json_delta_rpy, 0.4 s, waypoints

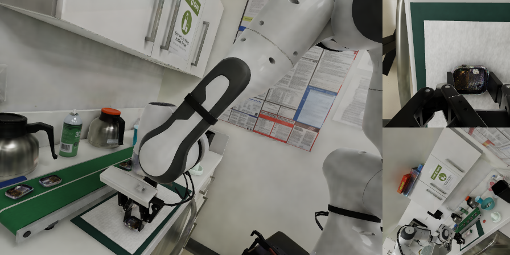R 401 270 16, -2 -1 -100, 89 45 -2, 46. Camera 35 532 432, 69 -69 -23, -63 -72 29

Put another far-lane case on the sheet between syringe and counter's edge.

{"arm": {"position": {"x": 1.6, "y": -1.3, "z": 14.4}, "rotation": {"roll": 0.5, "pitch": -1.0, "yaw": 0.5}, "grip": 0.71}}
